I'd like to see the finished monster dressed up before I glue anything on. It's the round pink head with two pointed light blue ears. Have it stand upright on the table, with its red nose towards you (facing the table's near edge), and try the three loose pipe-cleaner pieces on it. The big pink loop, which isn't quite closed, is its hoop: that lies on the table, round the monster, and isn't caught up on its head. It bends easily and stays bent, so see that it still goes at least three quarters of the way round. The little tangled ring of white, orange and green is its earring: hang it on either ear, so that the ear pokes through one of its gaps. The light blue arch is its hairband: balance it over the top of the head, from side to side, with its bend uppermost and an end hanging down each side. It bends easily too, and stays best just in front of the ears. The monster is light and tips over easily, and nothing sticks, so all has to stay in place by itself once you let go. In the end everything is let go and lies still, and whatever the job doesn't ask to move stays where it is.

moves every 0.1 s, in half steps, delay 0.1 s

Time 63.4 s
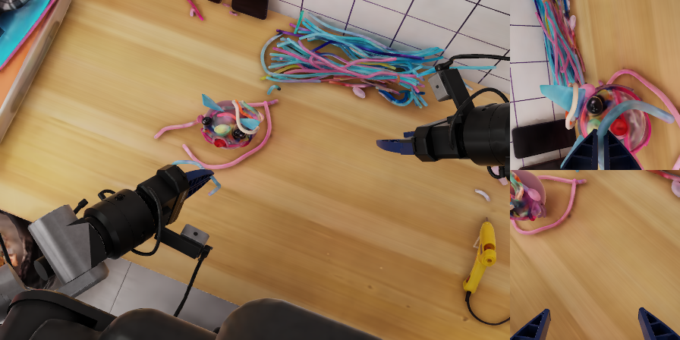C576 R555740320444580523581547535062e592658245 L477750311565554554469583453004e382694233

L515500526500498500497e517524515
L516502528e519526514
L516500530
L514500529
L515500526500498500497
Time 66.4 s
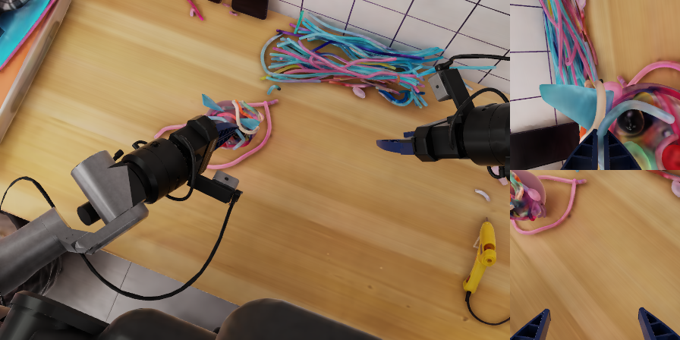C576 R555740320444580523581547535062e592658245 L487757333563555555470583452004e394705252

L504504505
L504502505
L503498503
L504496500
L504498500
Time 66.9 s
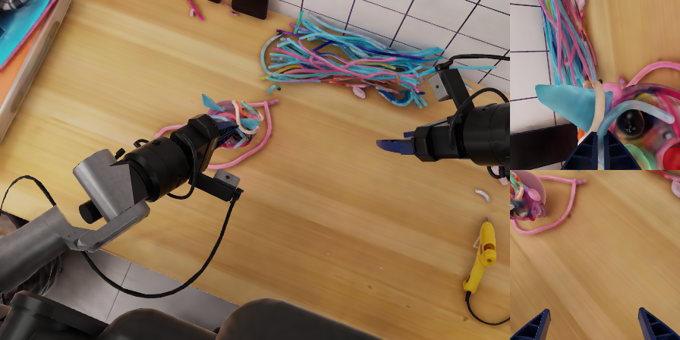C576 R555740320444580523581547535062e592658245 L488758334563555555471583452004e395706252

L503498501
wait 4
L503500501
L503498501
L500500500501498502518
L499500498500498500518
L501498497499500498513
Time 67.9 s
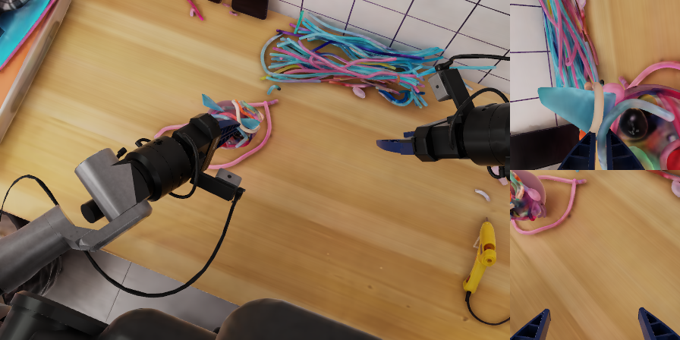C576 R555740320444580523581547535062e592658245 L488757334563554556471583452019e395706252

hold
L491494493
L484488487
L478484483
L481488486
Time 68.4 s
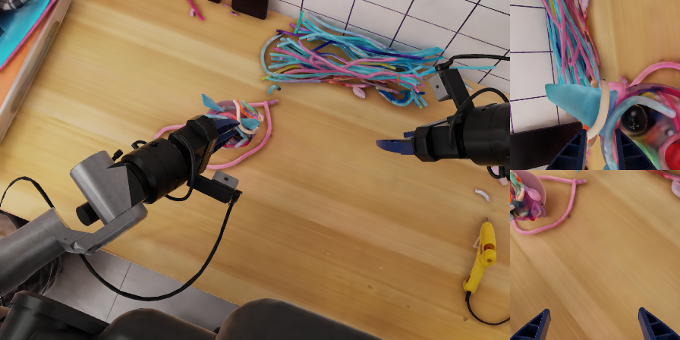C576 R555740320444580523581547535062e592658245 L485755331563554555471583452020e392704250

L484486487
L484480487
L483478485
L483478485
L487484488
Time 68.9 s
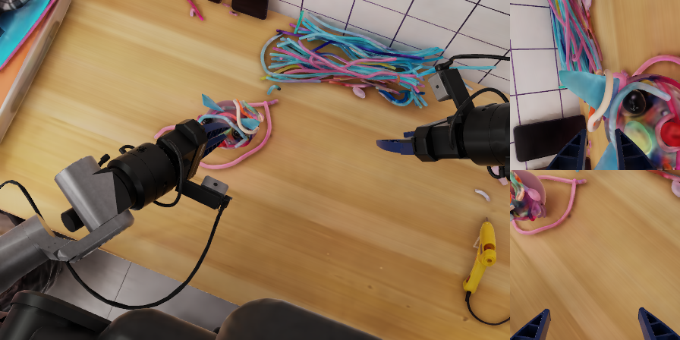C576 R555740320444580523581547535062e592658245 L482750329563554555471583452020e388700248

L490482491500498500540
L490478491498498501540
L491472493500500500526
L491472493501500502507
L490472491
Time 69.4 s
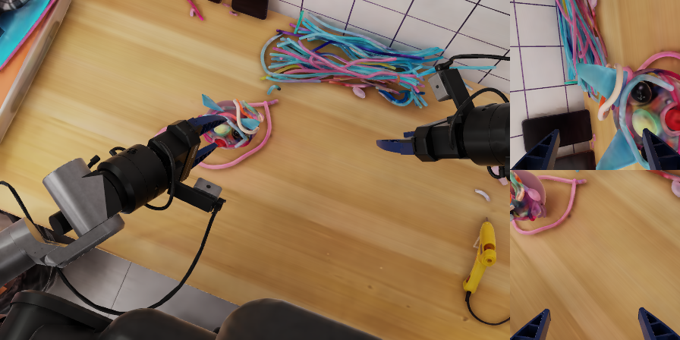C576 R555740320444580523581547535062e592658245 L480745327562555556471582452059e385697246

L493472492
L491472493
L493474492
L493486494
L497496497
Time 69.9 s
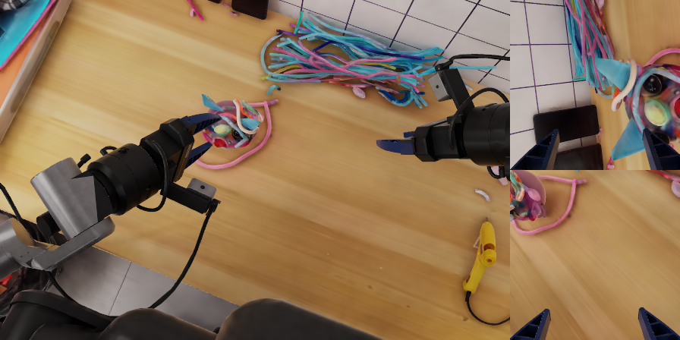C576 R555740320444580523581547535062e592658245 L478739325562555556470583452059e383694246

hold
hold
hold
hold
hold
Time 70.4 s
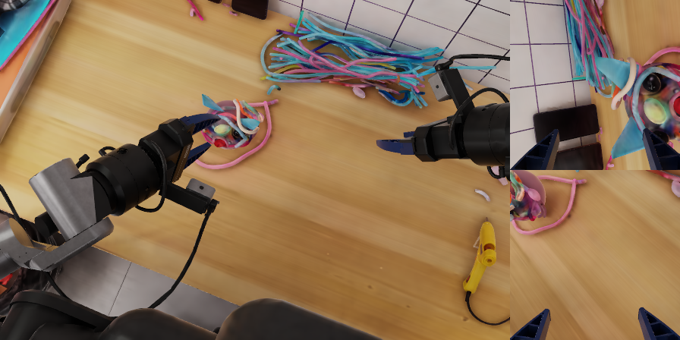C576 R555740320444580523581547535062e592658245 L478739325562555556470582452059e383693246

hold
hold
hold
hold
hold
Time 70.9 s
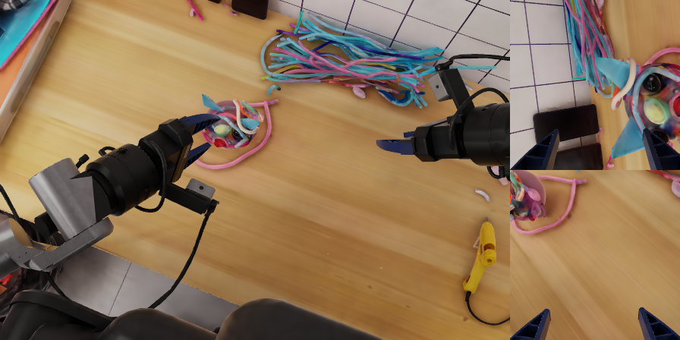C576 R555740320444580523581547535062e592658245 L478739325562555556470582452059e383693246

hold
hold
hold
hold
hold
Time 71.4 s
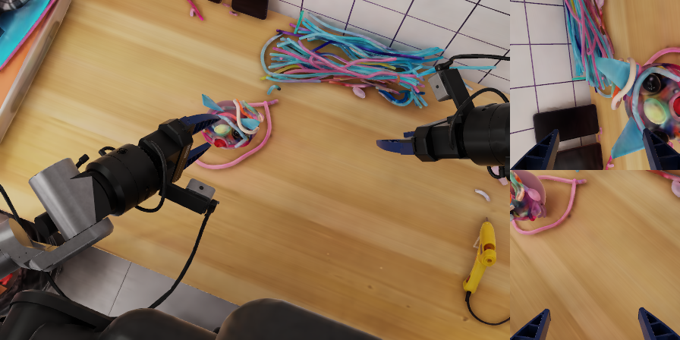C576 R555740320444580523581547535062e592658245 L478739325562555556470582452059e383693246

done
